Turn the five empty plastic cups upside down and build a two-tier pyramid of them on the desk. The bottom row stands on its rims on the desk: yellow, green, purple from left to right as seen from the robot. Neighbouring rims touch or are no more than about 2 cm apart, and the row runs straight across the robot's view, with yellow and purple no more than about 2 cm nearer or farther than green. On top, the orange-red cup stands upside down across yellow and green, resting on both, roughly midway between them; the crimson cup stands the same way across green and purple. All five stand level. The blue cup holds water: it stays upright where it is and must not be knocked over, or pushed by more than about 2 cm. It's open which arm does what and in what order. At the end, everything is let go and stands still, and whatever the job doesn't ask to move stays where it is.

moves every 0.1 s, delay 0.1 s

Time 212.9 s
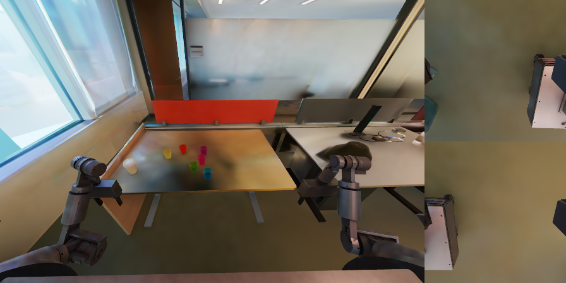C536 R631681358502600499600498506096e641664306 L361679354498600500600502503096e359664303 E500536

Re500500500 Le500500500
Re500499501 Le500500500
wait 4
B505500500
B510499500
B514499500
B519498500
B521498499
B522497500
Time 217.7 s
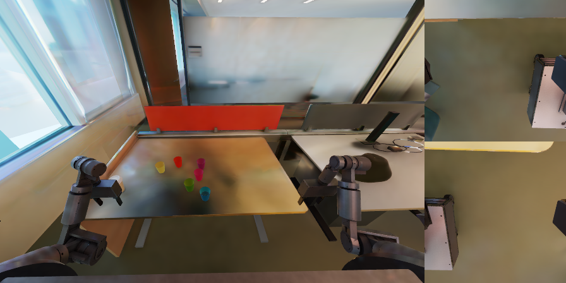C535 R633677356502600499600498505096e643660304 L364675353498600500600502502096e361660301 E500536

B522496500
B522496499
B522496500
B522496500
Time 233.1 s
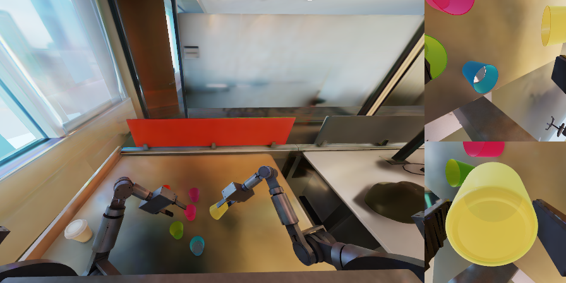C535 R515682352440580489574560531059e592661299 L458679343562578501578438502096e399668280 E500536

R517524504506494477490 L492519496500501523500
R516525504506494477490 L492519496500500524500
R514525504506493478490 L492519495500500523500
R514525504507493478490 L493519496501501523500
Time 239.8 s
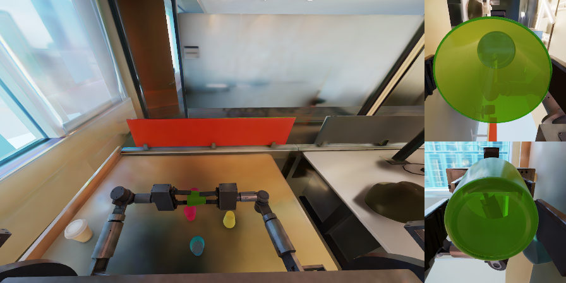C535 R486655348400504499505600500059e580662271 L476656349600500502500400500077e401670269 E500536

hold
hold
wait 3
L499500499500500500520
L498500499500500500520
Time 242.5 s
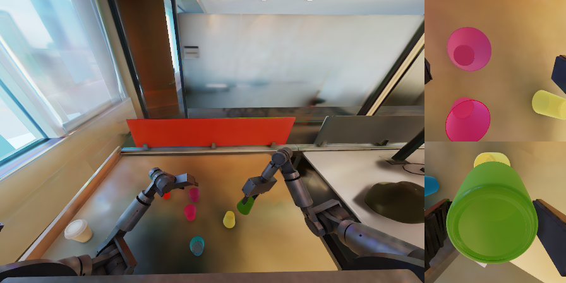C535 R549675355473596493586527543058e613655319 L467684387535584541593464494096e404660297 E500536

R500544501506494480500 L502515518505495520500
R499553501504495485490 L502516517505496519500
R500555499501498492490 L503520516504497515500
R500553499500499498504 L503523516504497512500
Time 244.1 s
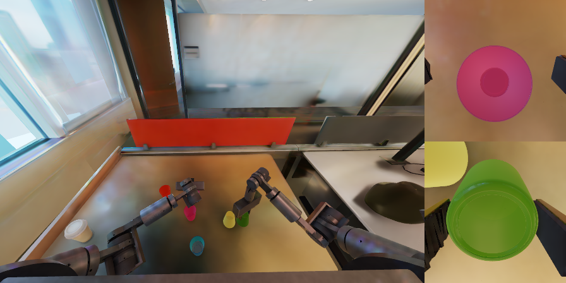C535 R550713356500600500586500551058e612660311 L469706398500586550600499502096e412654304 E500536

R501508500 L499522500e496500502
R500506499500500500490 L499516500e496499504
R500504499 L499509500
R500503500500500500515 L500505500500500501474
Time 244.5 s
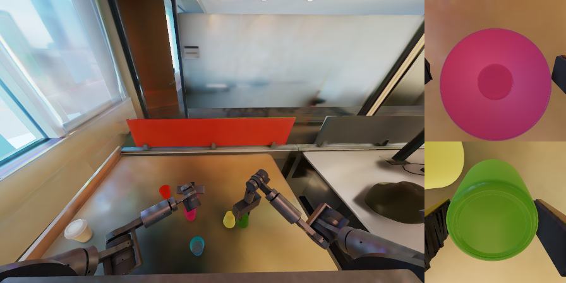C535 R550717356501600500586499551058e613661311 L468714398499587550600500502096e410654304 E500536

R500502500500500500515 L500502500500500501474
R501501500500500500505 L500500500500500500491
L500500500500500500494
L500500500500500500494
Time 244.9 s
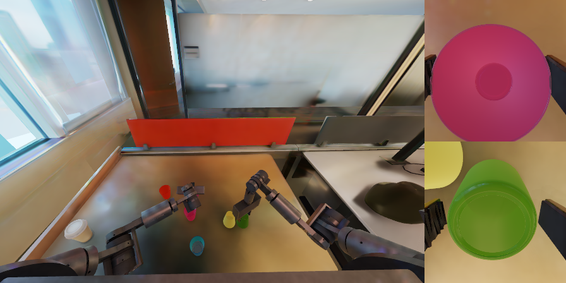C535 R550717356501600500586499551072e613661310 L468715398499587550600500502077e410654304 E500536

L500499500500500500494
L500499500500500500504
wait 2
R498489500500500500506 L500489500
R497478499500500500506 L500477500
R490469499498502508500 L500460498500500498500
R484464499496504516500 L500448496500500497500
R483466498495506521500 L500452493500501486500
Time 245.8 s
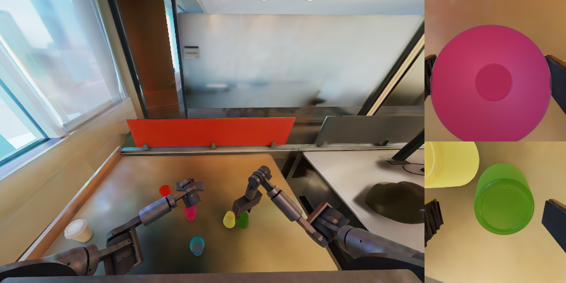C535 R547707355492600498586508550078e613660311 L468702397500587550600499502077e409654305 E500536

R482469498494507523500 L500458491500501476500
R482471497493507523500 L497465487500499475500
R480471497494506523500 L497468484500499475500
R479471497494506523500 L496471481500500474500e472519473
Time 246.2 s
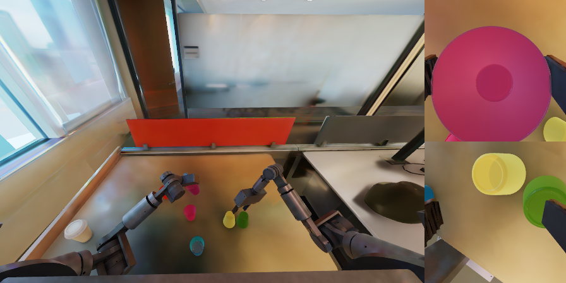C535 R538693354458590491582542539078e616662307 L468684392528582550594466502077e401660299 E500536

R479472497493506523500 L496472479500500474500
R478472497493506524500 L495475476500500475500
R478473496494507524500e488509473 L495476474500500475500
R477473496493507523500e484508471 L495479472499500475500
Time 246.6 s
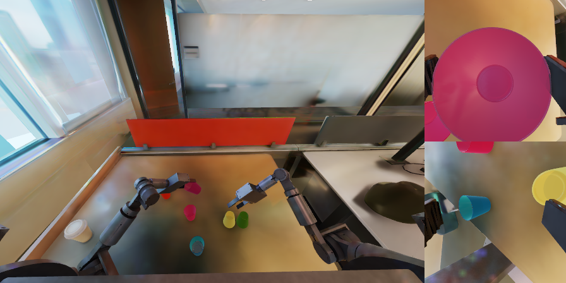C535 R529681352428568488564572527078e615666298 L468672382558563551573432501077e390668284 E500536

R476473496493506523500 L496480471499500475500
R475474496494506523500 L496483469500500475500
R475475496493506523500 L497485468500499475500
R474475496493506524500 L498487467499499475500e487502444
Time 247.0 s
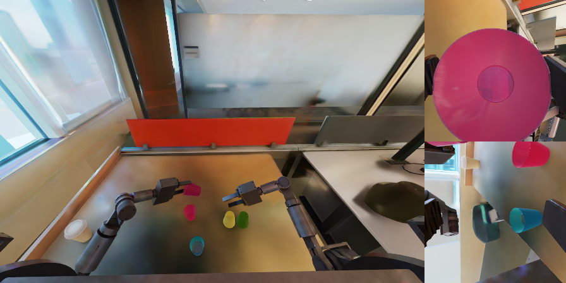C535 R518669351408538491537592513078e608669286 L467662370578536551541409500077e382672264 E500536

R473476496493506524500 L500488466499500475500
R469478496494505520500 L506489466499500477500
R466479497495504518500 L511491465499500480500
R470486497497502510500 L517496477499500490500
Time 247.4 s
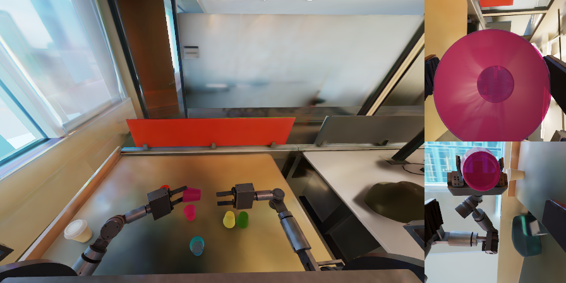C535 R506659350400505497505600502078e598668275 L469656356585505552506400500077e377672244 E500536

R475494498 L521501489
R487497499 L514498496
R497499499 L504499499
hold
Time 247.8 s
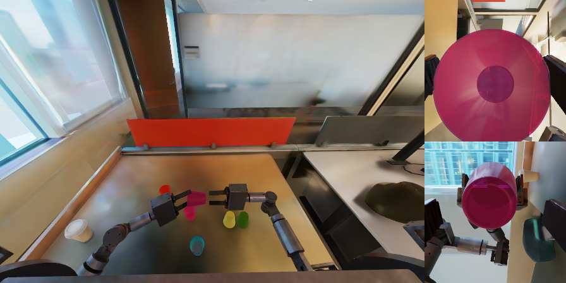C535 R498656349400500498500600500078e591667273 L475656351586501552501400501077e380671238 E500536

Re495498499
R493497499
R486494498500501500500
R480496498
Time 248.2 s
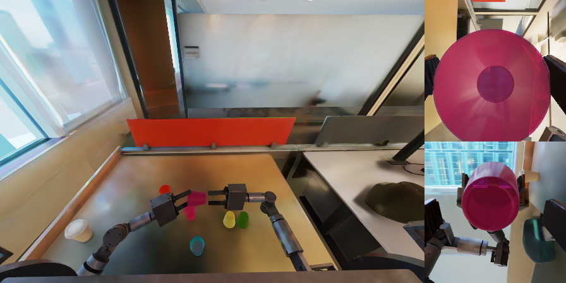C535 R496656349400500498500600501078e589666273 L475656351586501552501400501077e380671238 E500536

R476498498499501499500e492497500
R481499499e496498501
R488500499
R494499500500499500473
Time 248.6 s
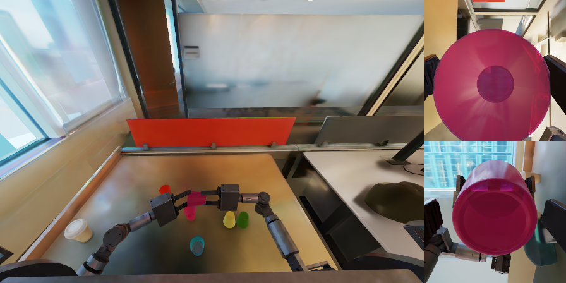C535 R488655348400501499501600500078e587665272 L475656351586501552501400501077e380671238 E500536

R497499500500500500473
R499500500500500500490
R500499499500500500493
R500499499500500500493
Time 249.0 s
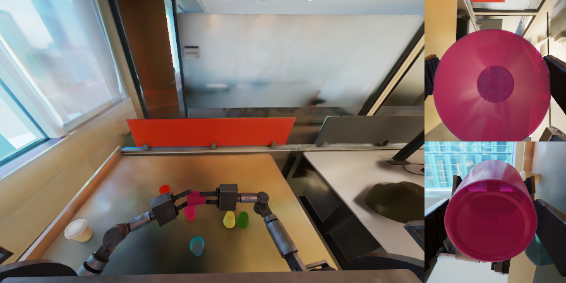C535 R486655348400501499501600500059e586665273 L475656351585501552501400501077e380671238 E500536

R500499499500500500493
R500499500
hold
L499500500500500500520
L498500500500500500520
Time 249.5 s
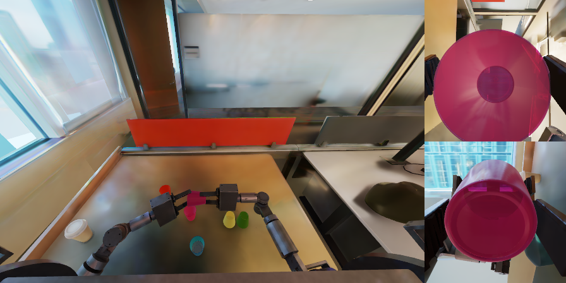C535 R486655348400501499501600500058e586665272 L475656351586501552501400501083e380671238 E500536

R511500500 L492500501500500500507
R523500500 L485501502
R540501500 L476505509500501504500
R553500501 L469509515499502508500
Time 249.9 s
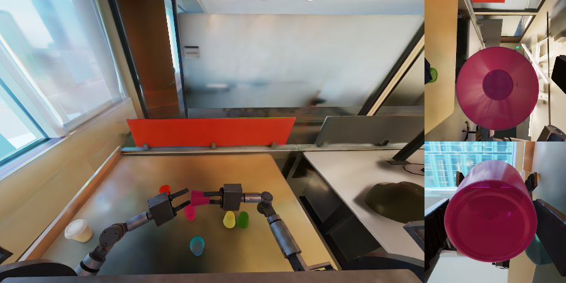C535 R494654348400501499501600500058e590666273 L470657352586502551502400501096e376671240 E500536

R559501502502498493490 L469510520498502514500
R561501502504496486490 L472511522497503519500
R554500503506495481490 L474511523497503520500
R547500503507495477490 L475511524497503520500
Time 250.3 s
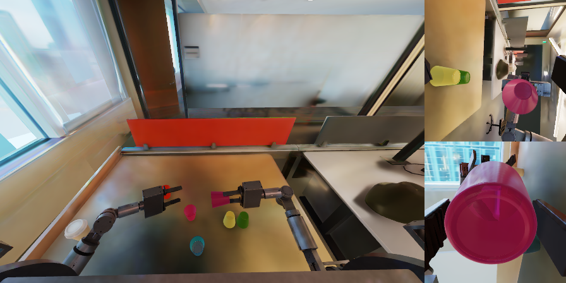C535 R518654348401515495515599504058e605669278 L458662360585524547525403505096e368672253 E500536

R545499504507494475490 L476511524497504520500
R545498505507494476490 L476511524497504520500
R545498507507494476490 L477512525497503520500e494490552
R545499507507494476490e518481546 L477512525498503520500e498487550
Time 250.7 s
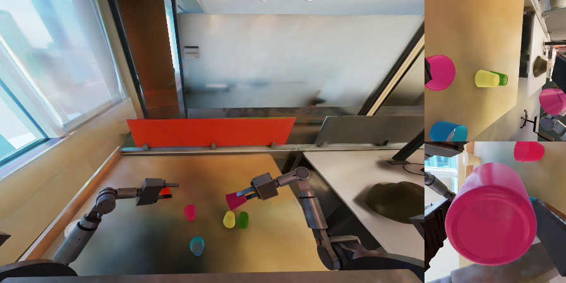C535 R538655349414550489548586517058e619666297 L447669369575553539554416508096e361669275 E500536

R544502507508494476490e515480541 L478512525498503520500
R544505507507494476490 L478513525497503520500
R541514509507494476504 L478513525497504520500
R537521509507494476500 L478513525497504520500
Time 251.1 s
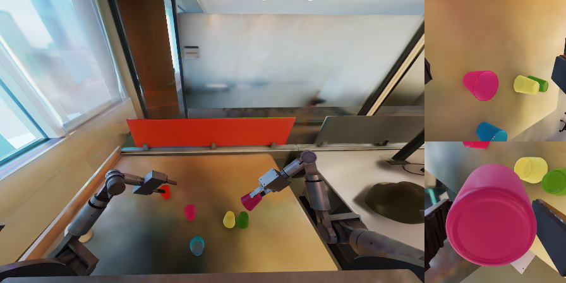C535 R556657352439579488573561532058e626658314 L437676379557575532578437508096e361663296 E500536

R528530507507494476490 L479514525497503520500
R521537506507494476490 L479514525497503520500
R514541504506493476504 L479515524497504520500
R510542503506493476500 L480516524497504520500e517480530
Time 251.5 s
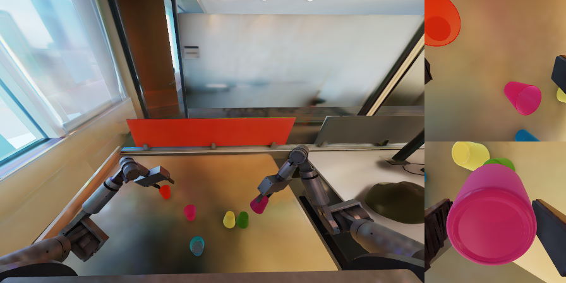C535 R568672355473596494586527544058e631654320 L428683389533591525593465506096e363654313 E500536

R507549502505494480490 L481518523497503520500e520481527
R504557502504496485490 L482519522497503520500
R503558500502498492504e501515478 L484522520497503515500
R501556498e504516474 L486526519498502510500
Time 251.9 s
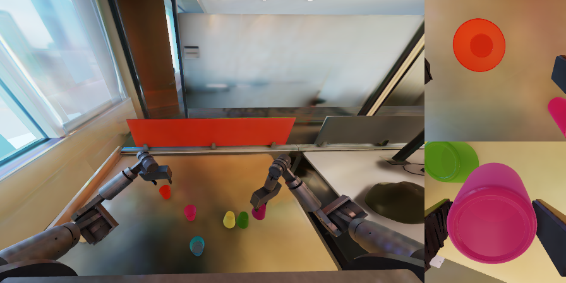C535 R570694357499600501586501551058e630656319 L419692398506598519600493503096e369646323 E500536

R501542497499500500490 L491523511499501505500
R502529498499500500504 L497518503
R501514500 L499509500
R501503499 L500502500
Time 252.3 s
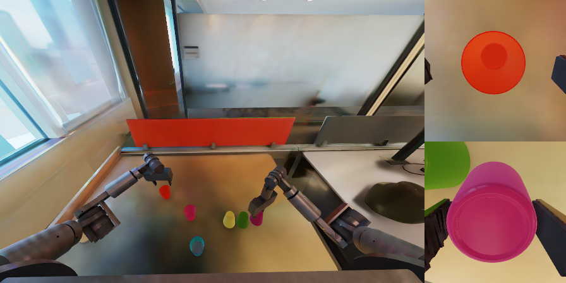C535 R570710356499600500586501552058e632660312 L416700402500598518600500501096e371645325 E500536

hold
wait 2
R501503501 L499505499
R501505501 L498511498
R501508500 L498519498
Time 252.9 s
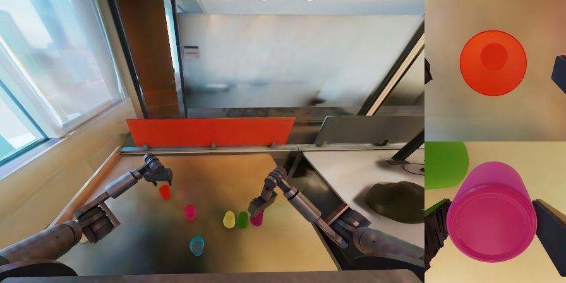C535 R571711356499600500586501552058e632661311 L416702402500598518600500501096e371645324 E500536

R501510500501500500500 L499525499500499500500
R501509500 L500524499
R500508499 L500522499
R500506500 L500516499
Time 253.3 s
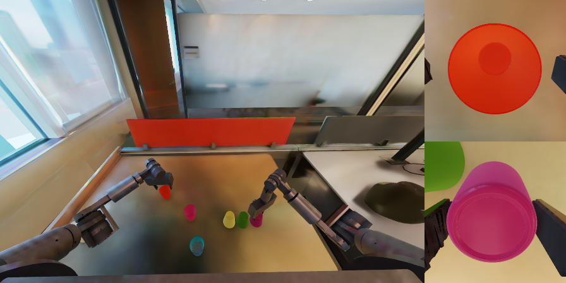C535 R571715356499600501586500552058e633662310 L415712402500598518600500502096e371647322 E500536

R500504500 L500510499
R500502500500500500515 L500505500500500500474
R500501500500500500515 L500502500500500500474
R500501500500500500505 L500501500500500500491
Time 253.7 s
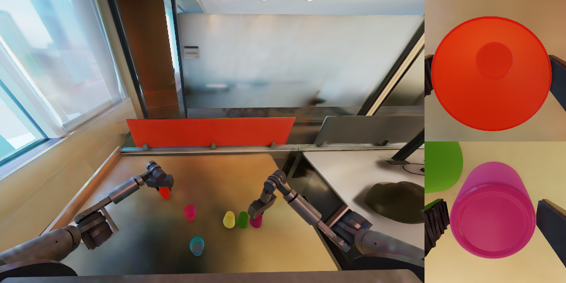C535 R571717356499600501586500552070e633662309 L415715402500598518600500502078e372648321 E500535

L500500499500500500494
L500500499500500500494
L500500500500500500494
L500500500500500500504
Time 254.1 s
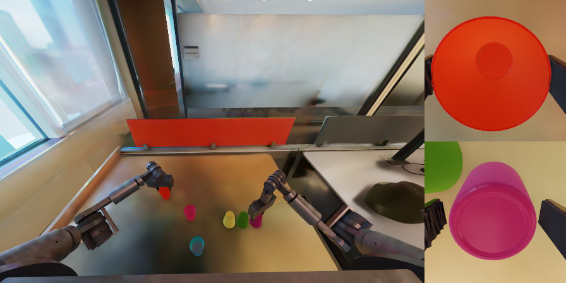C535 R571717356499600501586500552072e633662309 L415716402500598518600500502077e372648321 E500536

hold
R499488499500500500506 L501490498
R497477499500500500506 L502479497
R487467500498502508500 L511469489500500493500
R478460498496504516500 L519463480500499486500
R475461498494506521500 L521466476500499480500
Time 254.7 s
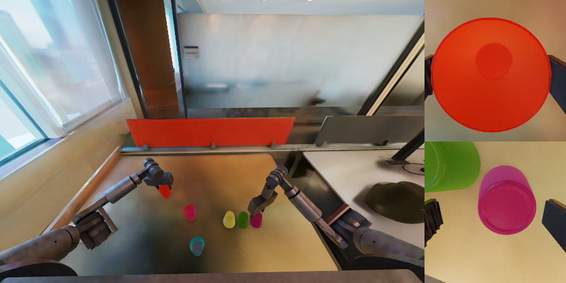C535 R567706355491600498586509550078e632661311 L419705398507598518600492502077e369649320 E500536

R473465497493507524500 L522469474500500476500
R472467497494507524500 L522470473500500475500
R472468497494507524500 L523471473500499475500
R470468496493507524500 L524473472500499475500
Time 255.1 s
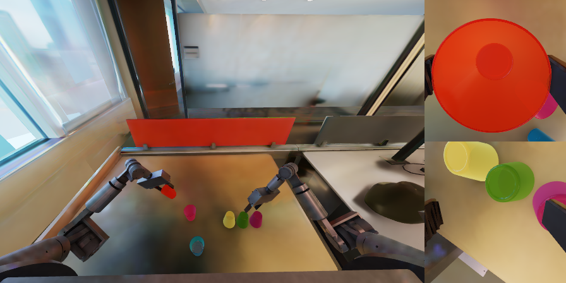C535 R555691354456589491581543539078e631663307 L430691387541589518591458502077e361656309 E500536

R469469496493506524500e484509479 L524473471500500476500
R468471496493506524500e481510477 L525473471500500476500e502520462
R467471496492507524500 L526474471500500475500e508520460
R467472496493507524500 L526475471499500475500
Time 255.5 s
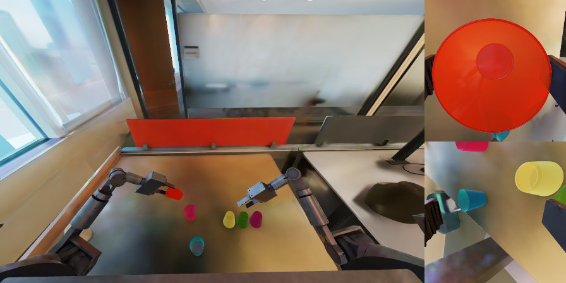C535 R541677352426566488562574526078e626666298 L441679375571567519569427501077e360664294 E500536

R466473496493506524500 L526475471499500476500
R464475495493506524500 L527475471500500476500
R463476496493506524500 L528476471500500475500
R462478496492506524500 L529477472499500475500
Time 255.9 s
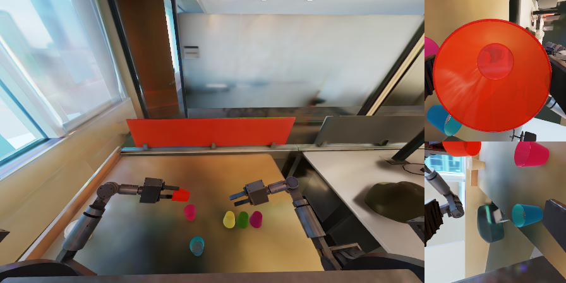C535 R526665351406534491533594512078e616670286 L453668363591536519537407500077e365670277 E500536

R461479497492506525500 L530477473499500476500
R455483496494505519500 L533479475499499480500
R450487497496503512500 L536481476499499484500e538502469
R460492498498501506500e466491493 L531488485500500491500e531500483
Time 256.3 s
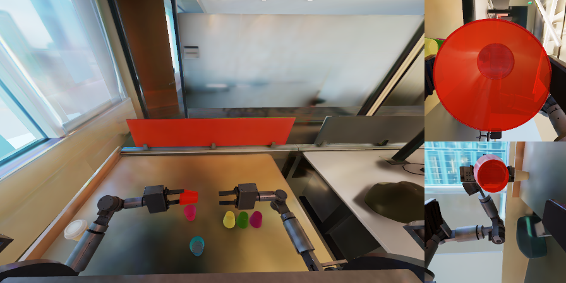C535 R507658350400503497503600501078e601669275 L467658353598505520505400500077e376673262 E500536

R471497498e475493497 L524495494
R486498500 L513497498
R497498500 L503498499
R500499500
